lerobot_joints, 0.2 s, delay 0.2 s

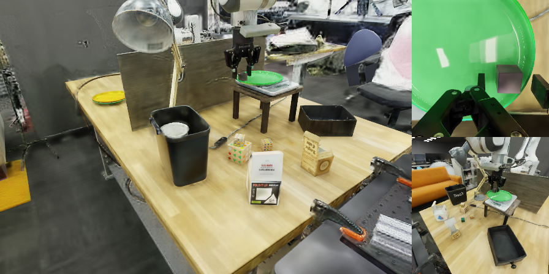R joints 2 42 -14 -85 10 125 -5, 705 -108 198, -2 -1 -100, 18 98 -1, 57. Camera 18 564 476, 70 -51 -49, -60 -80 -2
{"j1.pos": 2.0, "j2.pos": 41.5, "j3.pos": -13.5, "j4.pos": -85.0, "j5.pos": 10.3, "j6.pos": 124.7, "j7.pos": -5.3, "grip.pos": 65}

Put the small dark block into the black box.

{"j1.pos": 1.7, "j2.pos": 40.3, "j3.pos": -12.9, "j4.pos": -87.2, "j5.pos": 10.2, "j6.pos": 126.4, "j7.pos": -6.5, "grip.pos": 65}
